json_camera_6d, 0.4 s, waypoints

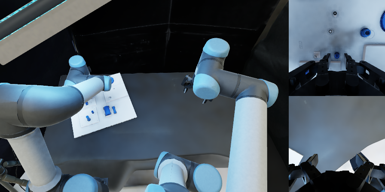R 229 1 796, 0 54 84, 80 51 -32, 85. L -342 -20 1128, 0 54 84, 94 -30 19, 32. Camera 982, 0 -55 -84
{"right": {"position": [0.229, 0.001, 0.796], "rotation": [0.606, -0.671, 0.427, 0.795, 0.513, -0.323], "gripper": 0.085}, "left": {"position": [-0.342, -0.020, 1.128], "rotation": [-0.353, -0.785, 0.508, 0.936, -0.298, 0.189], "gripper": 0.032}}

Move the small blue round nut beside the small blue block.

{"right": {"position": [0.229, 0.001, 0.796], "rotation": [0.606, -0.671, 0.427, 0.795, 0.513, -0.323], "gripper": 0.085}, "left": {"position": [-0.343, -0.009, 1.142], "rotation": [-0.353, -0.782, 0.513, 0.935, -0.298, 0.190], "gripper": 0.032}}
